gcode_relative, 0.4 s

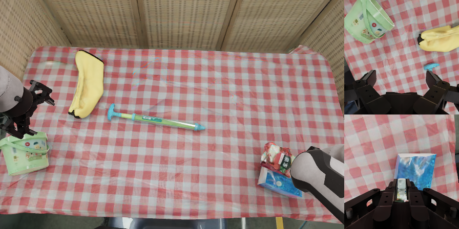R 382 -428 118, 0 1 -100, -98 19 0, 14. L 422 378 277, 0 0 -100, 97 -25 0, 85. Camera 263 5 864, 33 2 -94, 11 -99 2

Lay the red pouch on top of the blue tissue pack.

T1 G91 G1 X-12.4 Y-7.5 Z-0.3 A0.0 B0.0 C0.0 S0.0
T2 G91 G1 X0.0 Y0.0 Z0.0 A0.0 B0.0 C0.0 S85.0
